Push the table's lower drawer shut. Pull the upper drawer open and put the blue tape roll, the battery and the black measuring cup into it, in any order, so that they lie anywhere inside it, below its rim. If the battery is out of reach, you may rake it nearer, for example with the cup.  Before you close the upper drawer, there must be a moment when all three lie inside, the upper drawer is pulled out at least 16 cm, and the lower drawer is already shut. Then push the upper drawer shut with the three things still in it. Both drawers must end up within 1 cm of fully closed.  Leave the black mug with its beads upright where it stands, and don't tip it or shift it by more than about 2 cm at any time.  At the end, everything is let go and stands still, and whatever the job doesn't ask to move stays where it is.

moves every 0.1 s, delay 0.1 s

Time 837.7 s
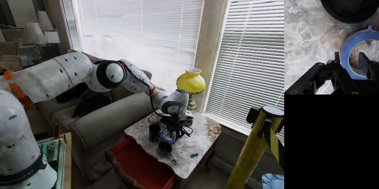C526 R551671425497600498431500572039e459548382

R511518507502500497500
R512516508502500497500
R512516508503500497500
R511516507503500497500
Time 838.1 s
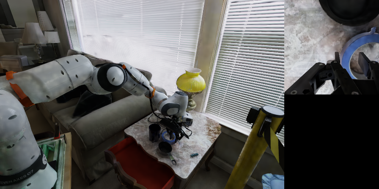C526 R552674425497600497431500572039e459550382

R511516507503500497500
R511516507503500497500
R511514507503500497500
R511512507503500497500
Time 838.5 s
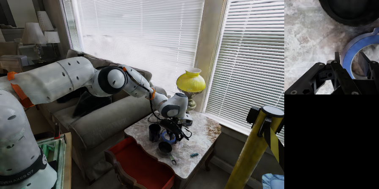C526 R552676425497600497431500572039e459553381

R510510507502500497500
R510508508502500497500
R510507507502500497500
R510507506502500497500
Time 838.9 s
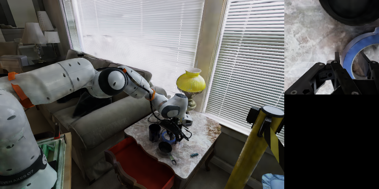C526 R552677425498600498431500573039e460554381

R509507505502500498500
R507505505
R505502505
R502500504
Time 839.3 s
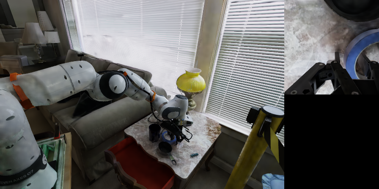C526 R554679426499600499431500573039e460557380

R500498503
R499498502
R499498500
R498499499
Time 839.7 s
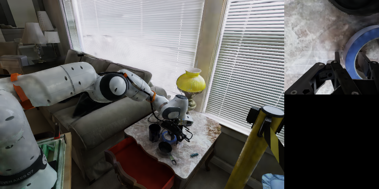C526 R555679427500600500431500573039e461558379

R498499498
R498499498
R498499498
R498499498
R498499498
R498500498
R498499498
R498499499
R499499499
R499498500
R499498500
R499498500500499500462
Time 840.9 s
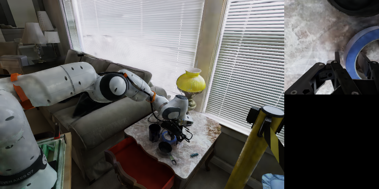C526 R554679426500600500431500573039e461558379

R499498500500499500462
R499498500500499500464
R499499501500499500474
R499500500500499500483
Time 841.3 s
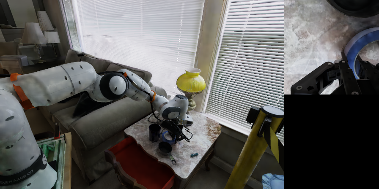C526 R554679426499600499431500573017e461557380

R500500500500499500483
R501499500500499500483
hold
hold
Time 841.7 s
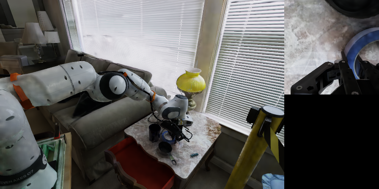C526 R554679426499600499431500572017e460557380

hold
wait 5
R501493499
R502486499
R503480498
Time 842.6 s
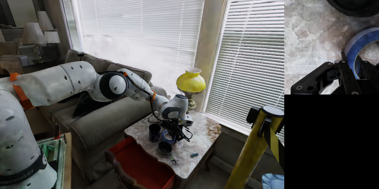C526 R554678427500600500431500572017e461556380

R502476496
R500475492
R498476489
R496478485
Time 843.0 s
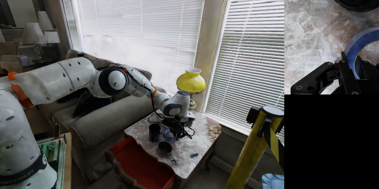C526 R557671426500600501431500572017e461551380

R495480482
R494481479
R494481479
R492484473
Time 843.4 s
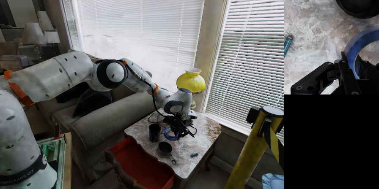C526 R557666421499600500430500572017e460544381

R490486469
R487490463
R485493459
R480495457e494459495
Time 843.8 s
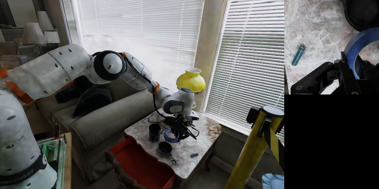C526 R555663411498600499430500572017e459535380

R475495456e493458494
R471495458
R476494471
R471494477
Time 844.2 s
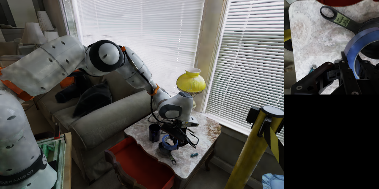C526 R548663398498600497430501572017e458527379

R467494481503501498490
R461496480503501498490
R469495485502501498490
R466495488
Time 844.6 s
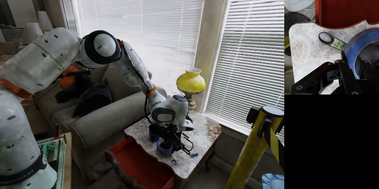C526 R538664391498600498430500571017e455519379

R465495491502501498490
R460496492502502498490
R469496493501502498490
R468496496501502498490
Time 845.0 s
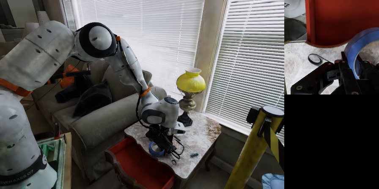C526 R526665388497600498430499572017e452514378

R467496500501501497490e491480495
R462497502502501497490e491480494
R471496502502502497490
R472497506502502497490
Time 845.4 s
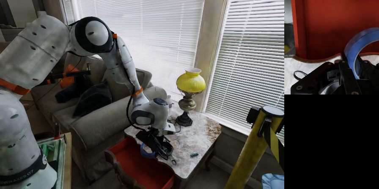C526 R513666388497600498430499571017e449509379

R473497510501502497490
R469498515501502497490
R477498514501502497490
R477499518501502497490
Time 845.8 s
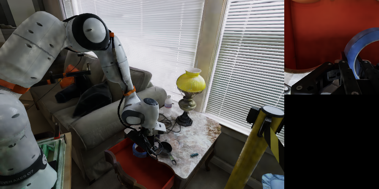C526 R502667391497600499429499570017e446507380

R478500522501503497490
R476501526501504497490
R483500522501505497490
R482503523501505497490
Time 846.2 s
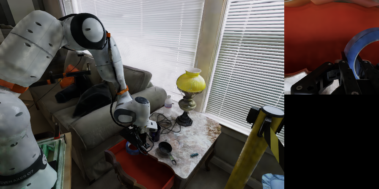C526 R492668397497600499428499569017e442506382

R481506525501505497490
R479509527501505497490
R486508522501505497490
R493520517500505497490
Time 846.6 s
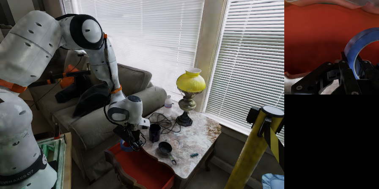C526 R483670404497600499428498569017e439507385

R499533512500505496490
R503546510500505496490e520542512
R508541509500505497490e520539509
R512547508501506497490
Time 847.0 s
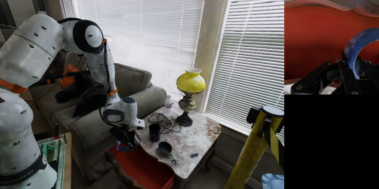C526 R477677406498600498428499569017e439512388

R517550507501505497490
R518552508502505498490
R518547507501504498490
R518543507501503498490
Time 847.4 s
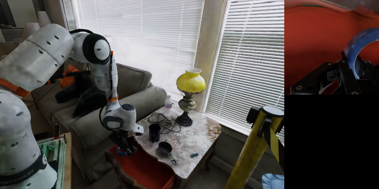C526 R477688406497600498429499571017e443521389

R517539507502503497490
R516534508502503497490
R515531507502503497490
R515524506502502498490
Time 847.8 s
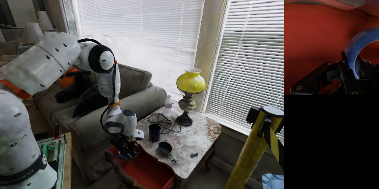C526 R478696406498600498430500571017e446529390

R515521506501502498490
R515519505501502498490
R515519505501502498490
R514520504501502498490
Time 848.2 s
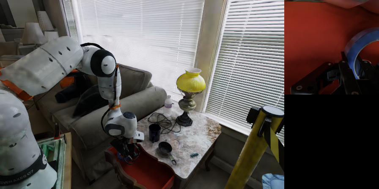C526 R478699407498600499430499571017e447532391

R513519503501502498490
R513518503501502498490
R513517503501502498490
R514515503501502497523
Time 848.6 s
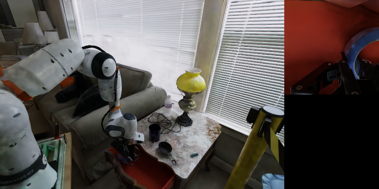C526 R478701407498600498430500571017e447534391

R514513503501502497523
R513511503501502498523
R512511503502502498514
R512511503501502498505
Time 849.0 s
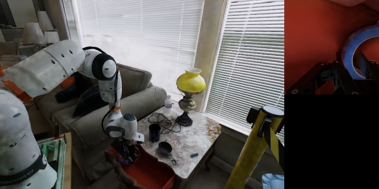C526 R479702407498600499430500571040e448536391

R511510502501502498500
R508508500
R504505501
R500502501
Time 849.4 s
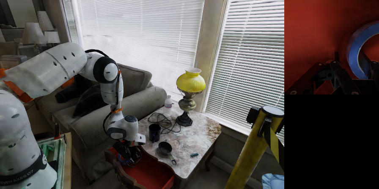C526 R482705407500600499430500572040e449538390

R499499502
R499497501
R499497500
R499497499
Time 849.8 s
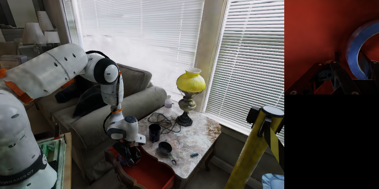C526 R482705408500600500431500572040e449539390

R499497499
R499497499
R499497499
R499497499
R499497499
R499497499
R499497499
R498498499
R498498498
R498499498
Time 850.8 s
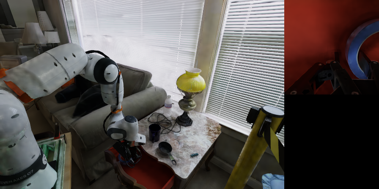C526 R482705408500600500431500572040e449539390

hold
hold
hold
hold
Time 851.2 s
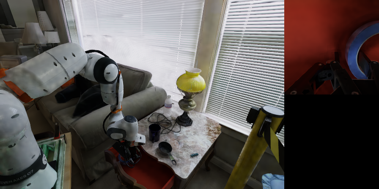C526 R481705408500600500431500572040e449537390

hold
R501477500
R501453500
R500432500501496500500
R498418500502492501500
R499414497503487502500
